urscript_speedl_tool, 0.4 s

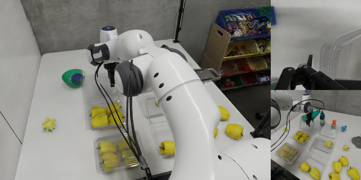R -143 724 902, -5 100 7, 25 8 -97, 87. Camera 860, 0 66 75, 100 0 0

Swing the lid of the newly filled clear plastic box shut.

speedl(in_tool([0.000, 0.030, -0.017, -0.14, 0.03, 0.00]), a=5)
rq_move(0)
